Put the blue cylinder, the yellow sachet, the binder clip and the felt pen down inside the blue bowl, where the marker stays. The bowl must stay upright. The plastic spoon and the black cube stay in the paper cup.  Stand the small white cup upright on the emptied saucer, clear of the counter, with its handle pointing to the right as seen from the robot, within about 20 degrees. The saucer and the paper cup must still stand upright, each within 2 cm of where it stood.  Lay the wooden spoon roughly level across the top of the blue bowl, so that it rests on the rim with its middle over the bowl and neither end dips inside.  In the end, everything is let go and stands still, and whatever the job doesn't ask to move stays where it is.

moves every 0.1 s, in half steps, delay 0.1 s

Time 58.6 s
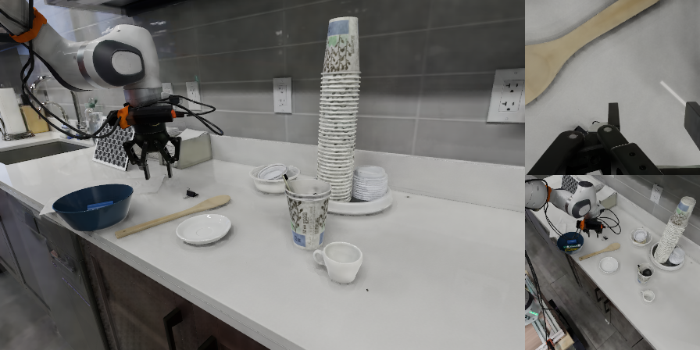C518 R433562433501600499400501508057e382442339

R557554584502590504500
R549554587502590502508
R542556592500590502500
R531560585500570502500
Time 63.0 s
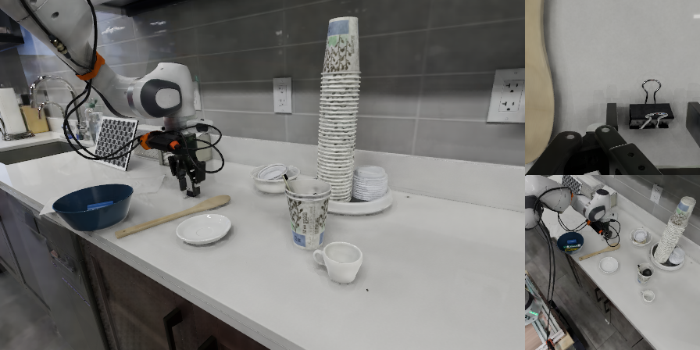C518 R443579449499600500423499563056e389456359

R501512510
R503512510
R503512510
R503512510500500500460
R503508510500500500460
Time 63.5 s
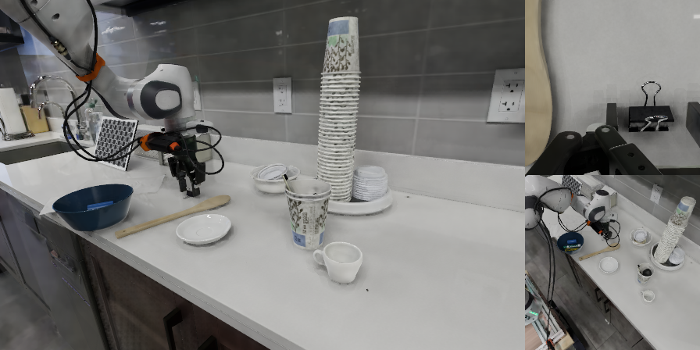C518 R443580449499600500423499563052e389457359

R503504510500500500460
R505500507500500500460
R505498505500502500467
R502500502500502500468
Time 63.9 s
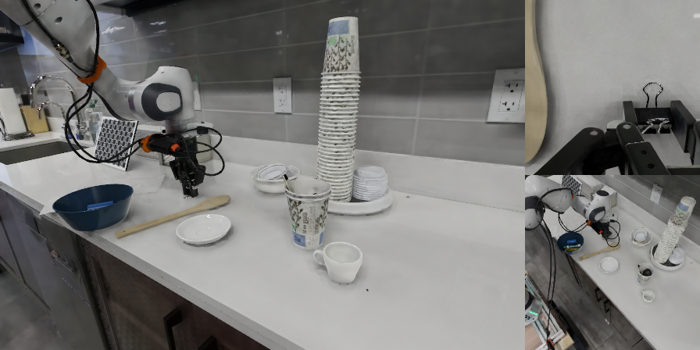C518 R443581450500600501422499563032e390457360

R502500498498502500468
R500498498
R500498496
R500498496
R499498494
R498498496
R498498496
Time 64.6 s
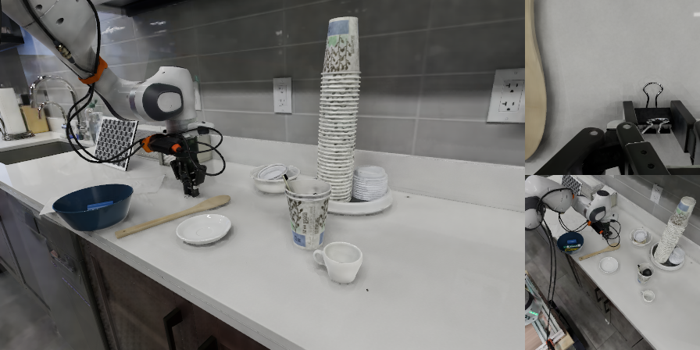C518 R444581450499600500423499563032e390458360

R498498496
hold
R491482491
R482464482
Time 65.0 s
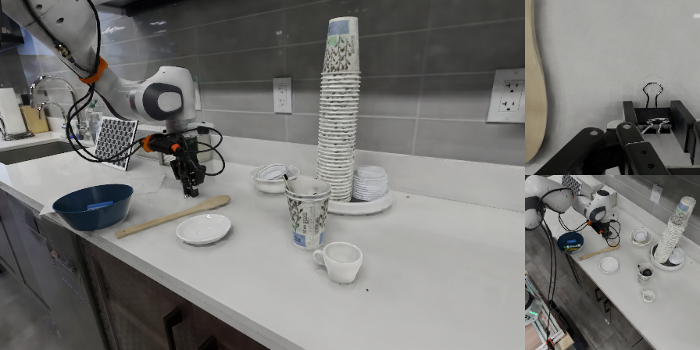C518 R443581450499600500423499564032e389457359

R464436470
R450410456
R425394431
R406386409
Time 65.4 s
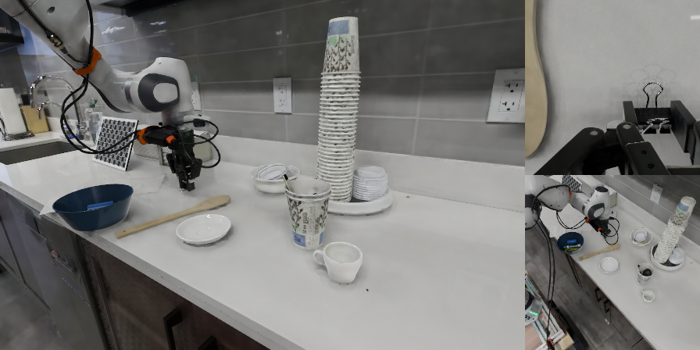C518 R439572449498600500423499564032e386452354

R387400387
R373416373
R368444365
R368464363
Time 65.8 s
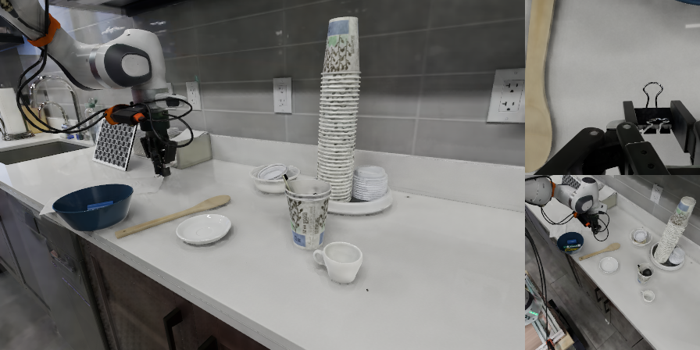C518 R424558437498600499423499564032e379441340

R379490372
R389510383503498496490
R407532401505498495490
R421548415507498495490
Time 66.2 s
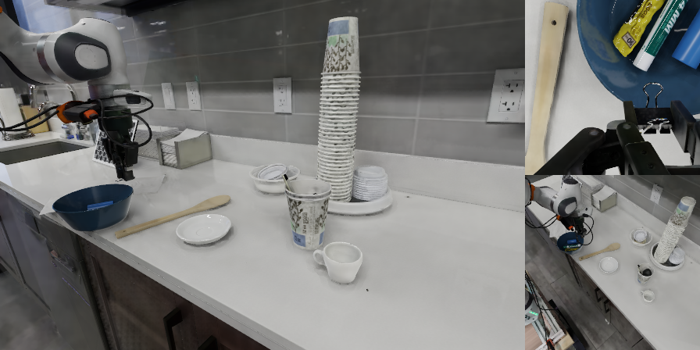C518 R407558421497600497423500564032e372435326

R439558431507498495490
R451562444507498495490
R462560456507498495490
R469556466507498495490
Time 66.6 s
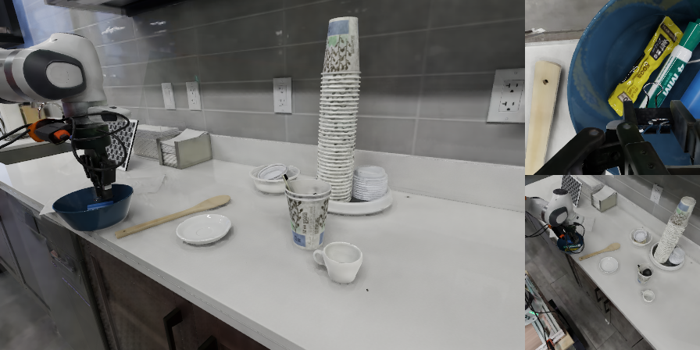C518 R398568412498600498423500564032e370434321

R477546475505498495490
R481540480505498495490
R487530490505498495490
R491520493506498497490
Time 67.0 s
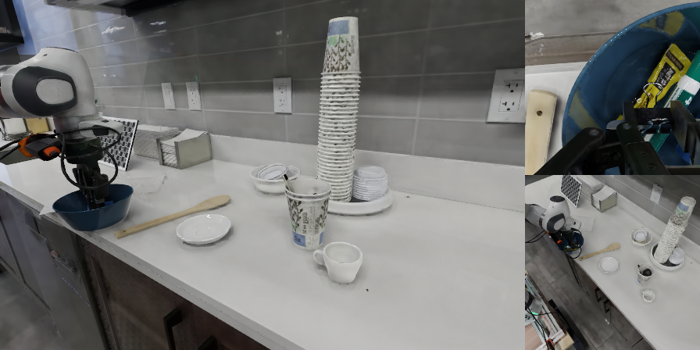C518 R396572410498600498424500564032e370434322

R494514497506498497514
R496510499506498497510
R496510499506498497510
R496510499506498497500
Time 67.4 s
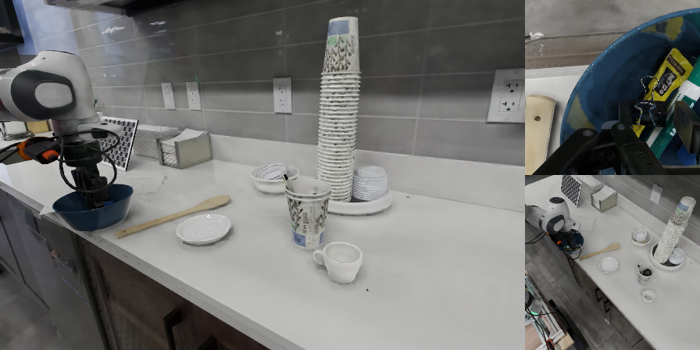C518 R396573410498600499424500564042e370434322

R496508497
R498504496
hold
hold
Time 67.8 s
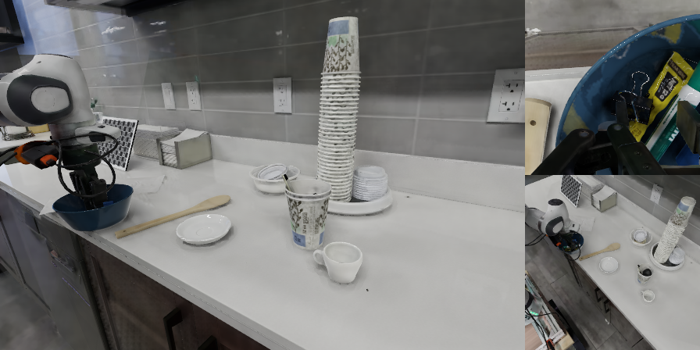C518 R395574410499600500423499564042e370434322

R502496500
R502496500
R502496500
R502496500
R500496500
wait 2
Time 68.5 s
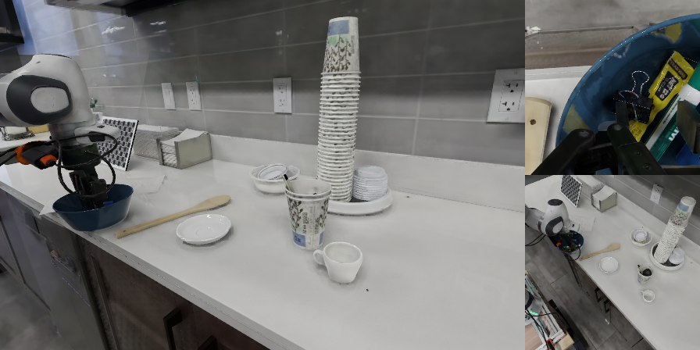C518 R395574410499600501423499564042e370434322

hold
hold
R505476493
R509452493
R526420481498510500500
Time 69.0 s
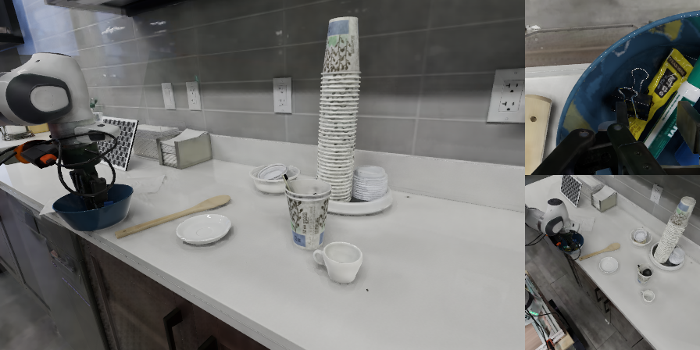C518 R396572410500600501423499564042e369434319

R543396470498522500500
R580396448498534500500
R612406427498544500500
R636434410496548500507
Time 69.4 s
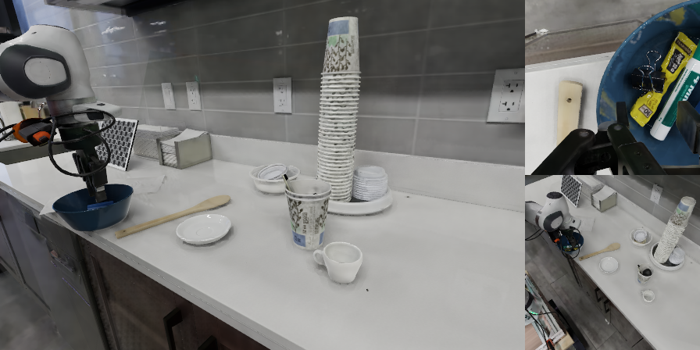C518 R405559405500600502433499574042e367433309

R647460401496550502507
R649476399496552502512
R649486401496552502507
R649486403496552502510
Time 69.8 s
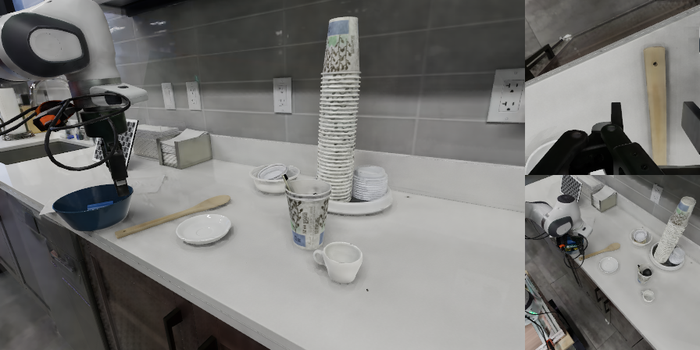C518 R428554389501600503456498590055e367433301

R650484407494552503505
R654484408494552503508
R658486410494552503505
R662492411493552505508
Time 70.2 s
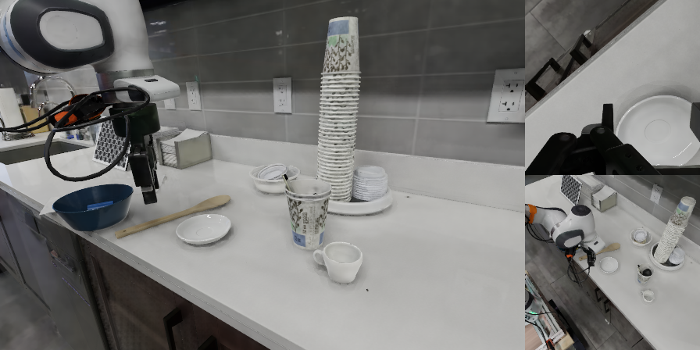C518 R453550372502600504485496599065e369433301

R664494413493552505505
R669496420493552505508
R670496428495552507505
R676498442495552507509
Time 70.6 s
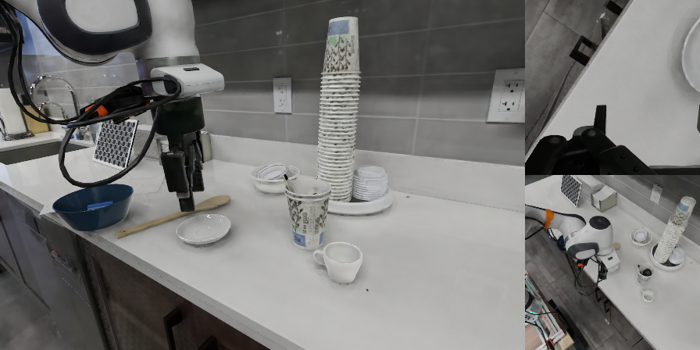C518 R477548357503600503513497599075e377434308

R681498449495552509505
R683502467495550509508
R685504481497548508500
R677514498497546508508
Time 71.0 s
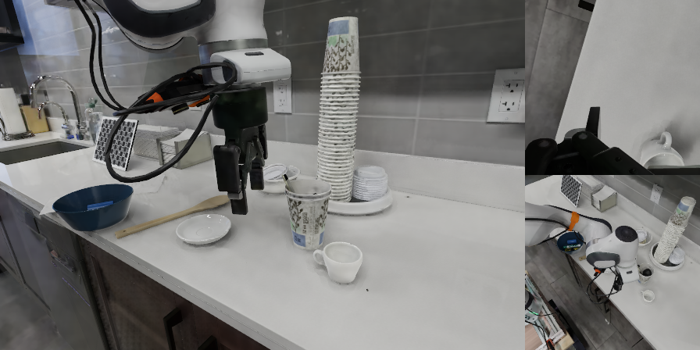C518 R499545349503600502536497593084e388438317

R670524509497542508500
R647552514497532508500
R627574516497522508500
R593594517499512508500
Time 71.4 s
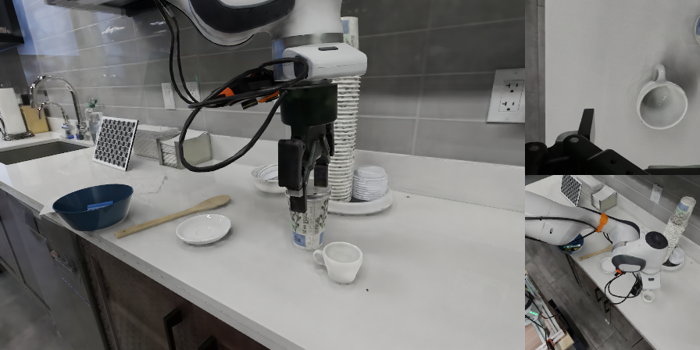C518 R520548348503600500553498585087e403446327

R567602518499504508500
R543596519501500506500
R529588521
R523574519506498501500
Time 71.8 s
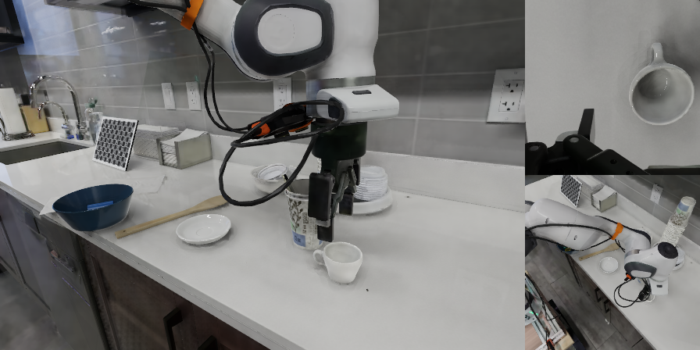C518 R526561348501600497556502583087e412454333

R518562518506498501500
R516544516508498501500
R514532516508496501500
R512522517508496501500
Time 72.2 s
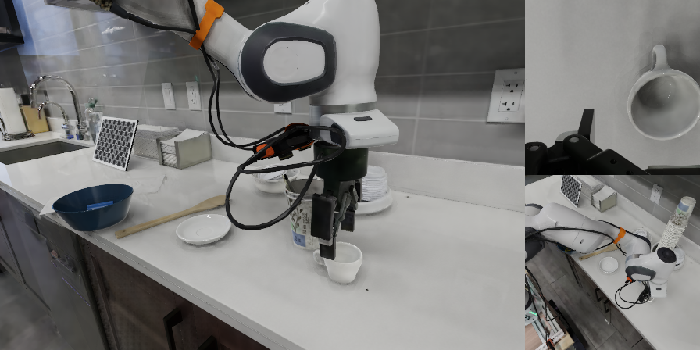C518 R526566348501600497556502583087e415457335

R512520517508496501500
R512520517508496501500
R512520517508496503500
R511518511504496501500
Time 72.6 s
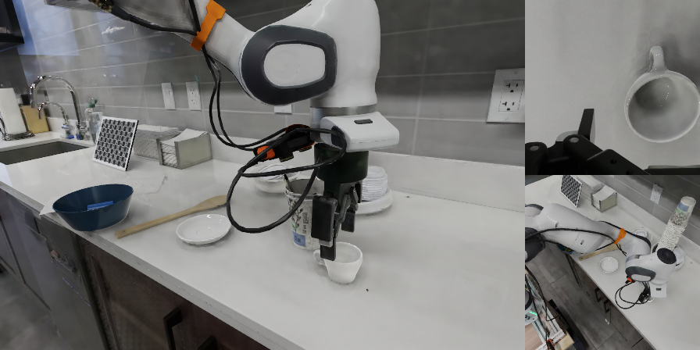C518 R527567350501600500556500583087e416458335

R509514507
R507508505
R502502504
hold
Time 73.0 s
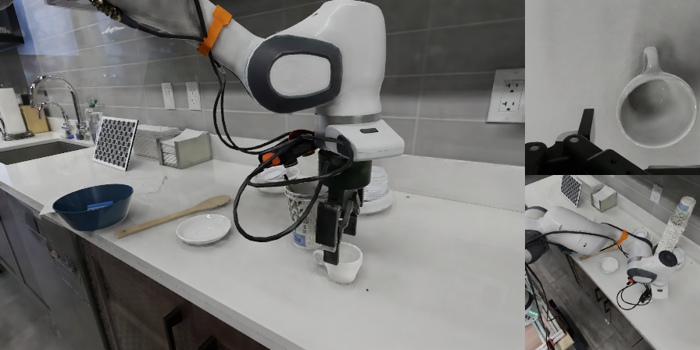C518 R528569350500600500555500584087e417459335

R498496500
R496496499
R496496499
R496498499
R496498499
R496498499
R496498499
R496498499
R496498499
R496498499
R496498499
R496498499
R496498499
R496498499
R500512500
R502528502
R504538501
R506546503
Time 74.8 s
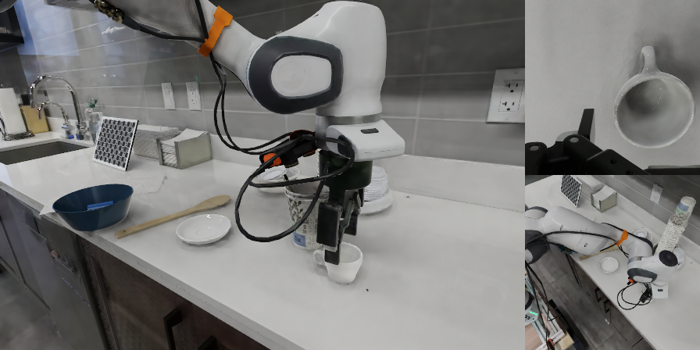C518 R528570350500600500555500584087e417460335

R509538505
R511528505
R515520506
R515514506
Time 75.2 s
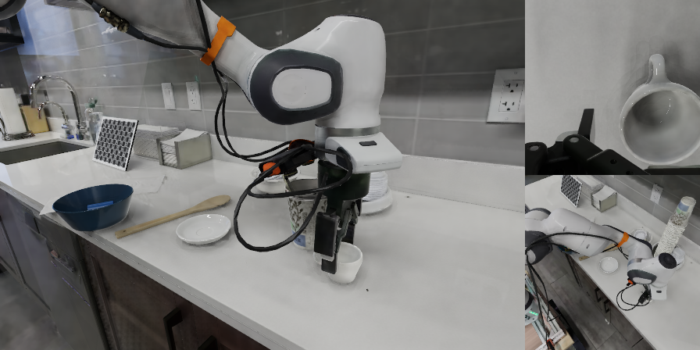C518 R527573350498600499555502584087e418461336

R517512506
R517512506
R513512504502500498460
R510510503502498498460
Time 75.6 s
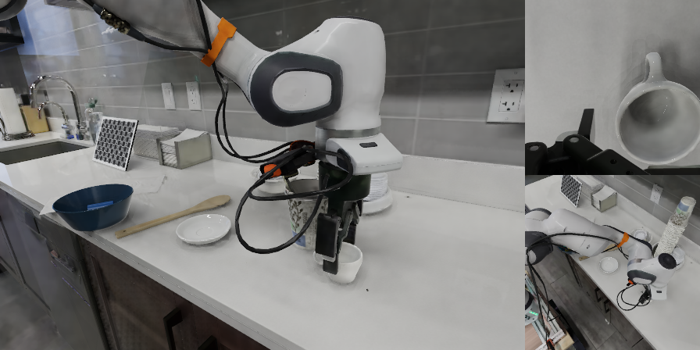C518 R528574351500600500555500583079e419461336

R508506503502498500460
R506502501500498500460
R504498501500500500460
R502498502500500500460
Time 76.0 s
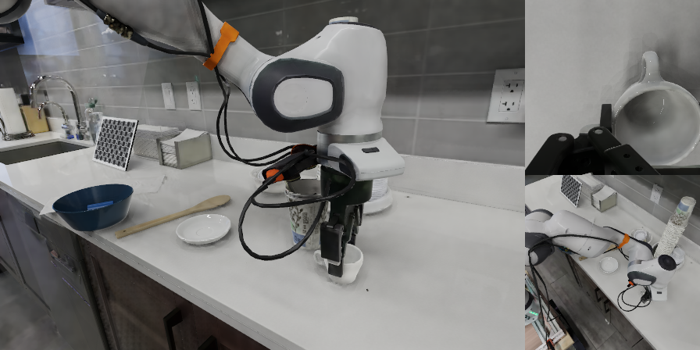C518 R529575351500600500555500584063e419462336

R500498500500500500460
R498498500500500500460
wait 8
R496482484
R492466469
R466448454
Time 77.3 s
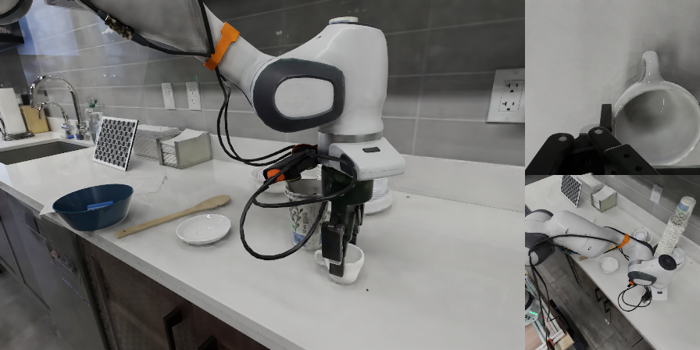C518 R530574350501600501555499584063e418460335

R436434443
R408442455498476502490
R391456469498450502490
R386474490498430502490
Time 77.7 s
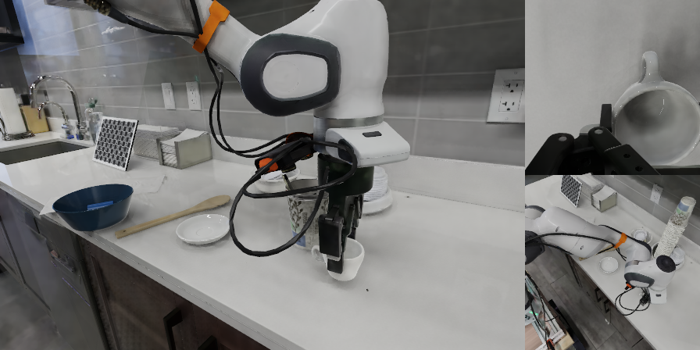C518 R524567344500600501547499588063e414455332

R391488502498418500490
R399494513498412498490
R404496520498410498490
R410494525500410498490
